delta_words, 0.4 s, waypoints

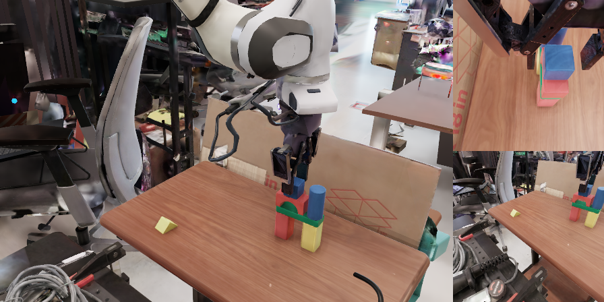R 129 414 670, 0 100 0, -59 0 -81, 55. Camera 546, 0 46 89, 100 0 0

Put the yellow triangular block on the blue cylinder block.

R left 11 up 40 away 1 tipaway 0 open 14
